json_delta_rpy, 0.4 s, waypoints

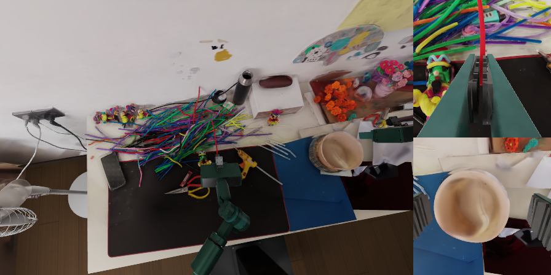R 448 -455 261, 27 2 -96, -3 -100 -3, 80. L 491 107 85, 68 -8 -73, -12 -99 -1, 4. Camera 338 186 966, 28 -5 -96, -18 -98 0

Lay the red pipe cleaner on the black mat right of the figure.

{"right": {"position": {"x": 0.1, "y": 0.0, "z": 0.0}}, "left": {"position": {"x": -106.7, "y": -51.1, "z": 0.4}, "rotation": {"roll": 0.2, "pitch": 0.2, "yaw": 6.4}, "grip": 0.01}}
